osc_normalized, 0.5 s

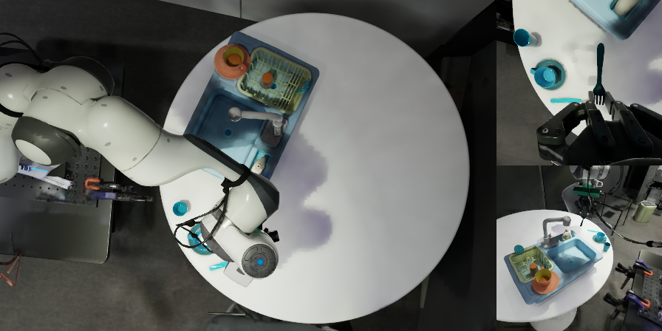R 605 -214 152, -5 7 -100, 96 27 -2, 20. Camera 591 -130 1516, 0 7 -100, 100 7 0

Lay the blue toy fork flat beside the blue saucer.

[-0.079, -0.131, -0.320, 0.077, 0.018, 0.076, 1.00]
